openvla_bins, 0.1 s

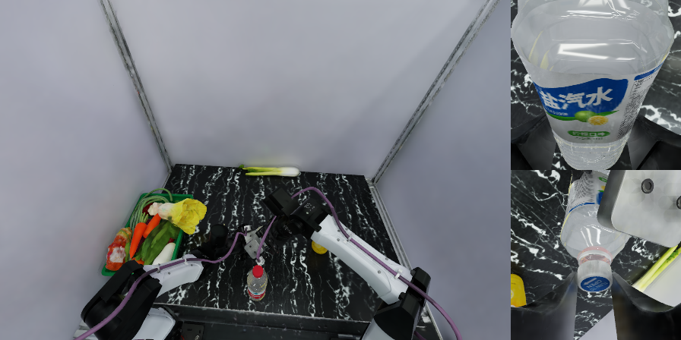R 60 208 705, -39 49 78, -64 -75 16, 29. L -3 276 804, 84 -5 53, 31 85 -42, 56. Camera 868, 1 -70 -72

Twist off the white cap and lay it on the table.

128 127 127 127 128 128 0 128 128 128 128 128 128 47
